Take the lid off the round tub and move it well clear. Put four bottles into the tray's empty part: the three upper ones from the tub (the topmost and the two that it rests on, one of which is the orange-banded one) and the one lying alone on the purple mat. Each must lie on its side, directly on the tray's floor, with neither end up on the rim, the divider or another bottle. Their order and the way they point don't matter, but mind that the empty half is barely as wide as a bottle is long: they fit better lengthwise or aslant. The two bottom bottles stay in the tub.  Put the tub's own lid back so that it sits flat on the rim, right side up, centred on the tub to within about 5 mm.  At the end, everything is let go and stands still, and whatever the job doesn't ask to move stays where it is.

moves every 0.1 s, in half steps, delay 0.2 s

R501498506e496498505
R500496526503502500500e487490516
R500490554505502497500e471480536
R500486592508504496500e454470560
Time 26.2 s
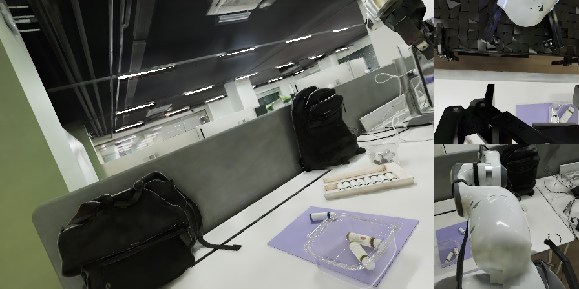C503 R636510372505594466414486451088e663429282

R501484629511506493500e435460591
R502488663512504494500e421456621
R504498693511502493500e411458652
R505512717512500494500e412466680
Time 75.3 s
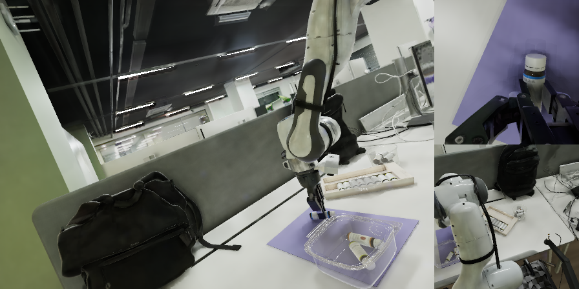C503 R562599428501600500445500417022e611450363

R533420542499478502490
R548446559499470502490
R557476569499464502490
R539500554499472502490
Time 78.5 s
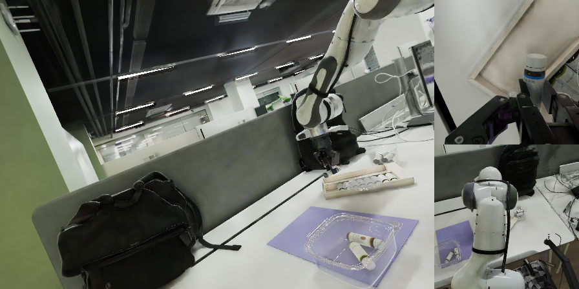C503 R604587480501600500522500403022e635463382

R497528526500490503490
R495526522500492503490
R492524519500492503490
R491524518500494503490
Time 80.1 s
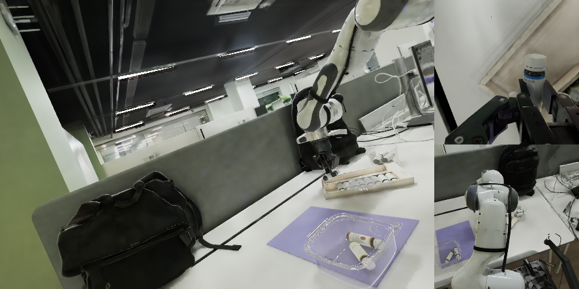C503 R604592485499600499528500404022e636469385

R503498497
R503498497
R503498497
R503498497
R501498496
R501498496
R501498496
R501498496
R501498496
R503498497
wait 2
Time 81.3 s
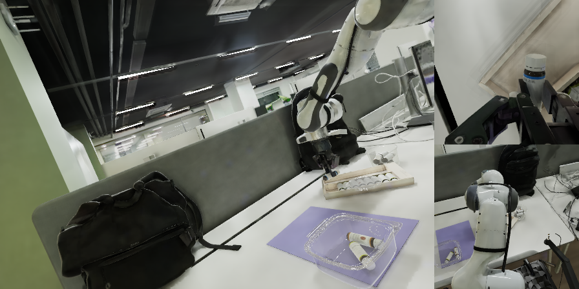C503 R604591484499600500528500404022e636468385

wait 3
R500510503
R500522503500504500490
R500530503
R499536504
R498532506
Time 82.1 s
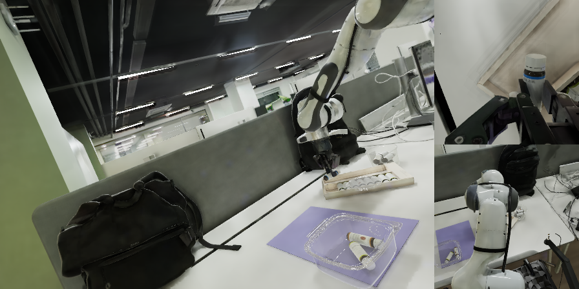C503 R604592484499600500528500404022e636468385

R495532509
R495532509
R494526511
R494526511
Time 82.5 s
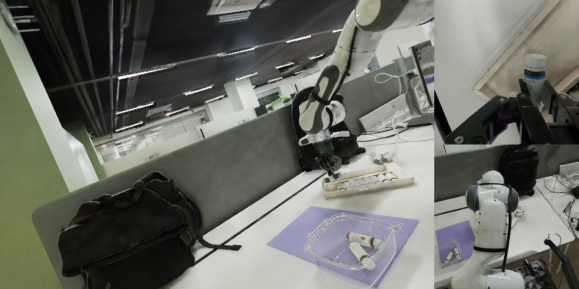C503 R605595483499600499528500404022e636469385

R494526511
R496526512
R496526512
R494526511
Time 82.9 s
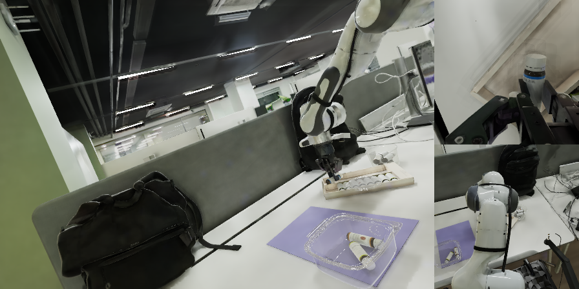C503 R605596483499600499528500404022e636470386

R493524512
R493522512
R493520512
R493518512
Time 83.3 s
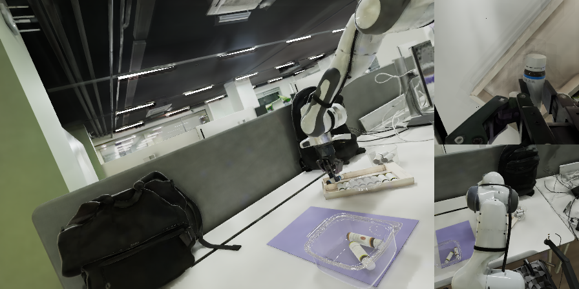C503 R605597483499600500528500404022e636471386

R493518512
R493516512
R493512512
R495504509
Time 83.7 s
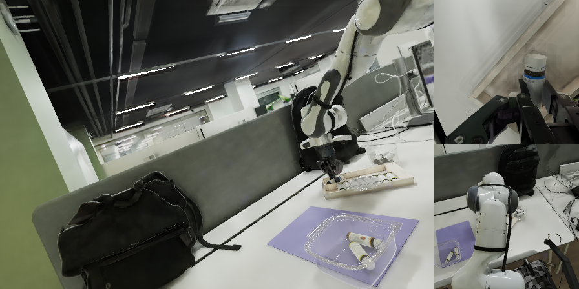C503 R605599483499600499527500404022e636472386

R498500506
hold
R504498498
R504498495
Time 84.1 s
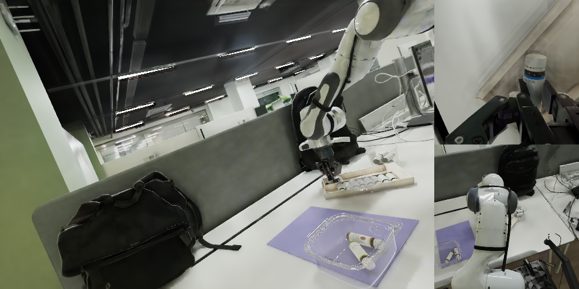C503 R604600485499600500527501404022e636474387

R504498495
R504498495
R504498495
R504498495
R504498495
R504498495
R502498494
R501498496
R501498496
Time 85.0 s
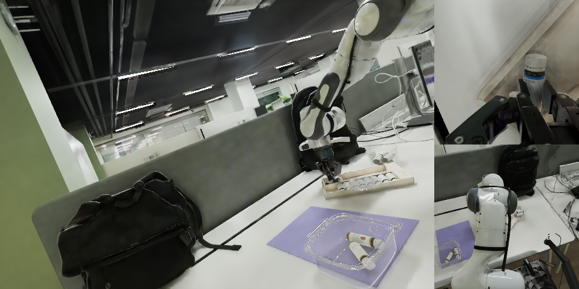C503 R604600485499600500526500404022e636474387

R501498496
R501498496
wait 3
R500498497499500502514
R500498497499500502509
R500498497500500500509
R499496502
R499478502
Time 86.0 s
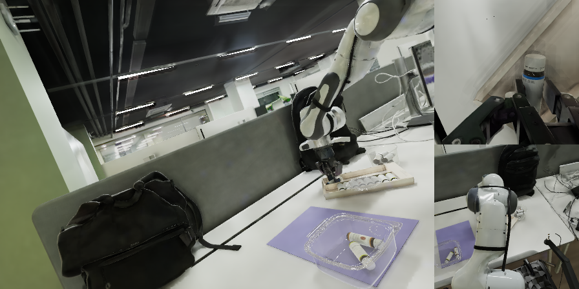C503 R604600484499600499526499404030e636474387

R499458502
R508434499
R517418495499498502500
R543398491499496502500
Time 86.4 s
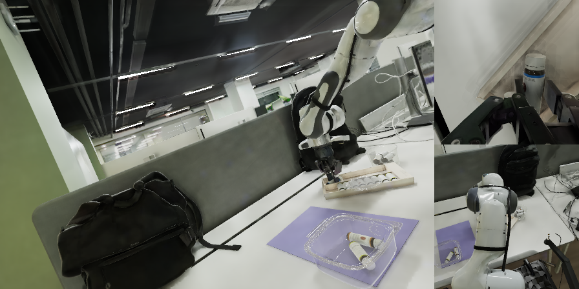C503 R604598485500600500526500404031e636472386

R566386489499494504500
R582412484499490504500
R590442480498488506500
R590472477498486506500
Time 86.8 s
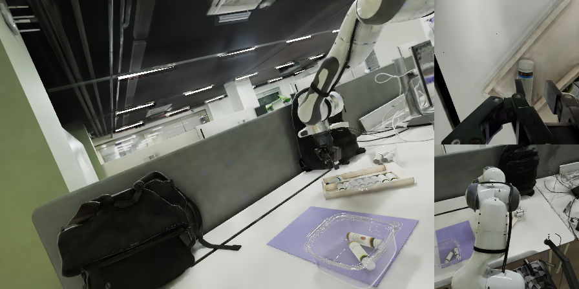C503 R611584486502600500527500404031e638465383

R560492479498488506500
R557502484499488507500
R557504490499488507500
R559502494502488507500
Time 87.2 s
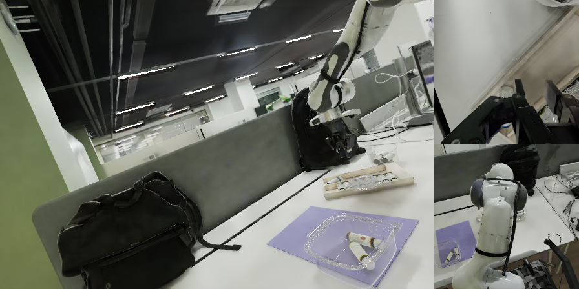C503 R627578484502600499530498405031e645458380

R571502498502488507500
R575500499505488507500
R556500501505490507500
R549500503505490507500
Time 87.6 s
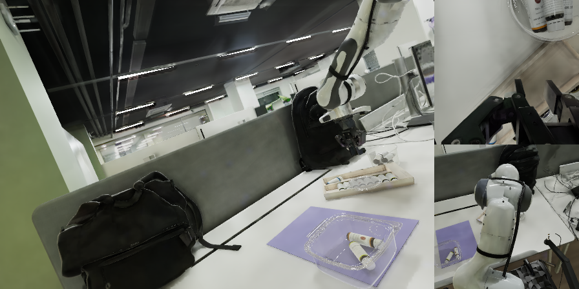C503 R638579482503600497533497406031e649457379

R540500504505490507500
R529500505505490507500
R528502507506490505500
R524502509506490505500
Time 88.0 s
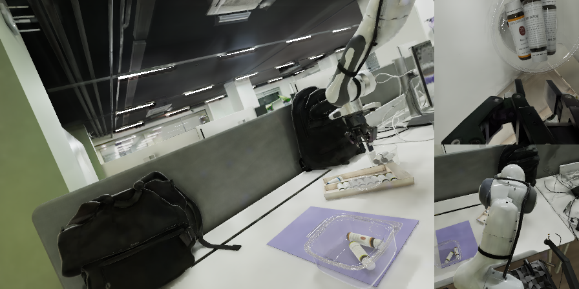C503 R648579481502600497536496407031e654457378

R521500509506492505500
R514500508506492505500
R511500509506492505500
R510500510506492505500
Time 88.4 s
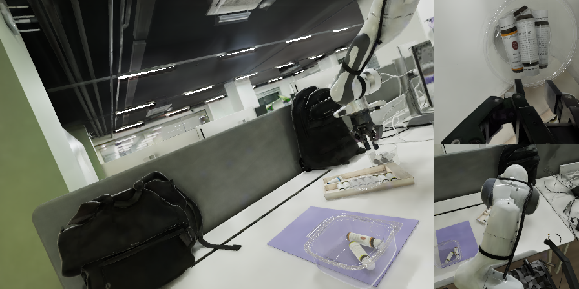C503 R653579481502600497537496407031e656457378

R510500510506492505500
R507500511508494506500
R507500511506494505500
R507500511506494505500
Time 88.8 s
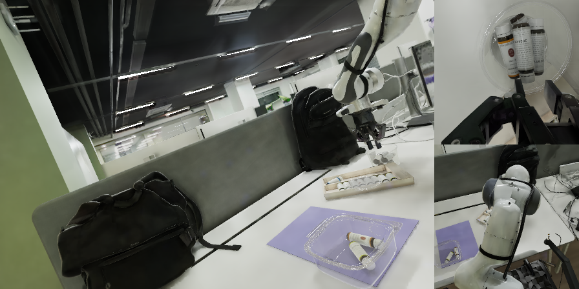C503 R656579481502600497538496408031e657457378

R501500511506494505500
R497500510506494505500
R494500511506494505500
R491500511506494505500
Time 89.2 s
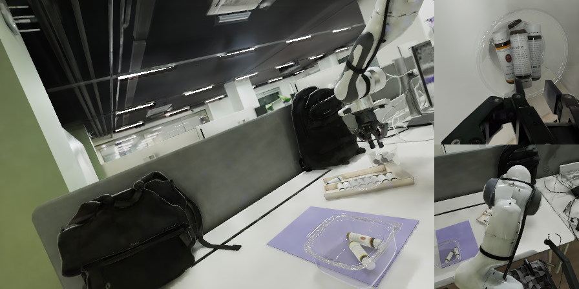C503 R658579481502600497539496408031e658457378

R491500511506494505500
R491500511506494505500
R492500509506496505500
R495500506505498504500
hold
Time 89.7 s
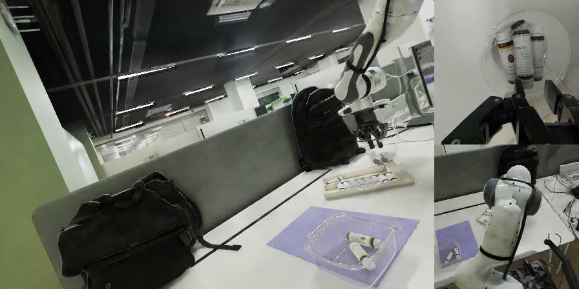C503 R658579482501600498540498409031e658457378

hold
hold
hold
hold
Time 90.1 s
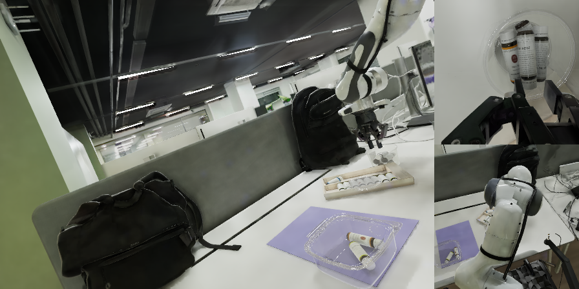C503 R658579482500600500541500409031e658457377

hold
hold
hold
R512510504500490500509
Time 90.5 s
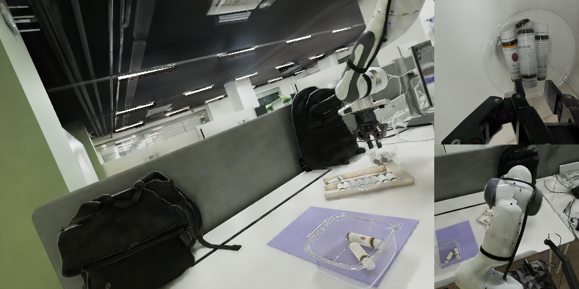C503 R657579482500600500541500409031e658456377

R524516509500482500509
R530526511500478500506
R532534515500478500500
R523542516500484500500
R515546520500490500500
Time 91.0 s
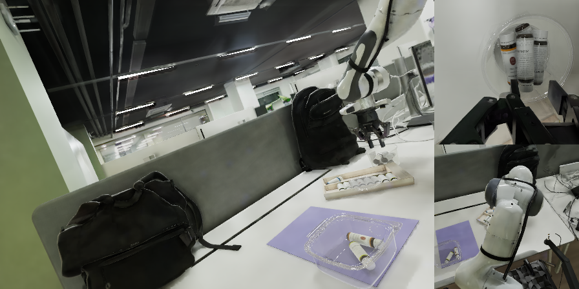C503 R660580482500600500548500412040e659457377

R507538521
R504534524
R504532524
R506526525
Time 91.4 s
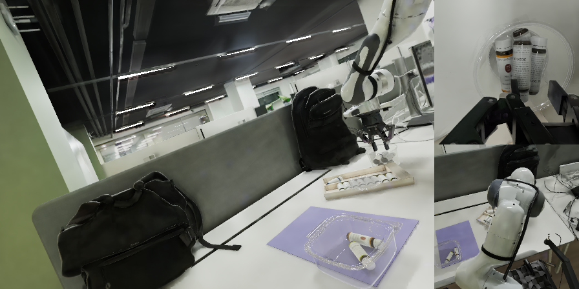C503 R661584481499600499552500415040e661458378

R507528523
R507528523
R507528523
R508528522
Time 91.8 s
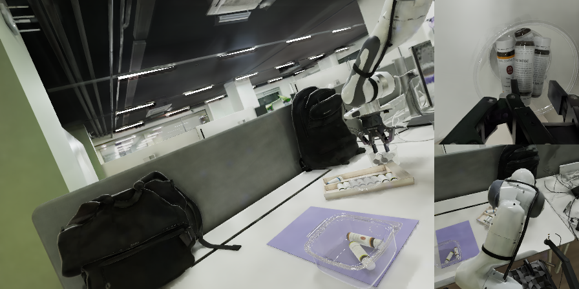C503 R661586481498600499552500415040e661460379

R508526522
R508524522
R508520522
R508518522
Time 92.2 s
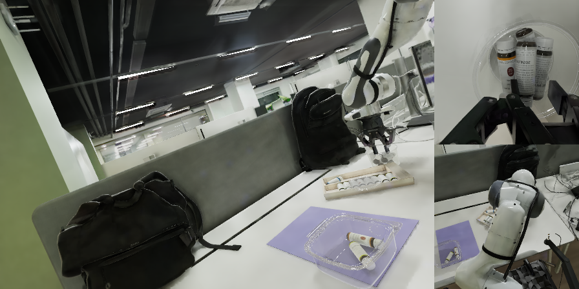C503 R661588481498600499552501415040e661461380

R508516522
R508516522
R508514519
R504512514
